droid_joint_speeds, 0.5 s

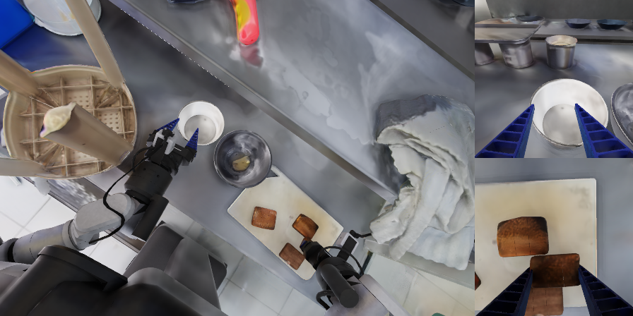R joints -61 -83 69 -141 -57 73 -2, 292 -245 52, 31 -4 -95, -13 -99 0, 62. L joints 25 39 -20 -144 -41 49 23, 363 282 121, 96 14 -26, 14 -99 0, 58. Camera 213 147 760, 24 -5 -97, 56 -81 18

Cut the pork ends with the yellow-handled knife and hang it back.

[0.04, 0.04, 0.04, 0.04, 0.08, -0.02, 0.01, 0.24, 0.00, 0.00, 0.00, 0.00, 0.00, 0.00, 0.00, 0.43]
